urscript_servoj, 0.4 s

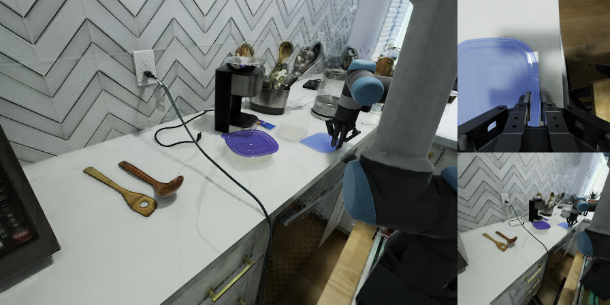R joints -239 -74 125 -141 -90 36, 356 -331 23, 0 0 -100, -100 9 0, 11. Camera 86 547 477, 58 -61 -54, -70 -71 5
servoj([-4.1689, -1.2855, 2.1732, -2.4595, -1.5714, 0.6324])
rq_move(221)

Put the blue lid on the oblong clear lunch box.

servoj([-4.1933, -1.3392, 2.1865, -2.4209, -1.5713, 0.6081])
rq_move(254)
